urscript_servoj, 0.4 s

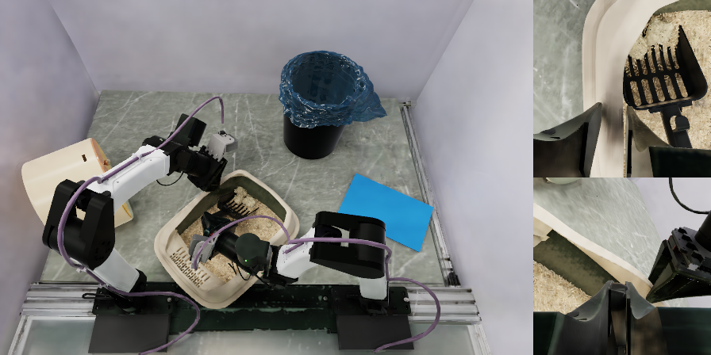R joints 78 110 39 69 24 -47, 184 129 135, 58 81 -5, 56 -36 75, 11. L joints -24 92 64 -36 21 17, 296 114 113, 24 -50 -83, -73 -66 18, 21. Camera -182 -1 965, 51 -3 -86, -1 -100 3
servoj([1.3697, 1.9206, 0.6760, 1.1968, 0.4208, -0.8253]) # right
rq_move(221) # right
servoj([-0.4230, 1.6028, 1.1170, -0.6240, 0.3611, 0.2912]) # left
rq_move(192) # left

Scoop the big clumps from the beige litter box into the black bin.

servoj([1.3395, 1.8584, 0.5913, 1.1923, 0.3727, -0.8228]) # right
rq_move(255) # right
servoj([-0.4212, 1.6099, 1.1012, -0.6237, 0.3505, 0.3019]) # left
rq_move(219) # left
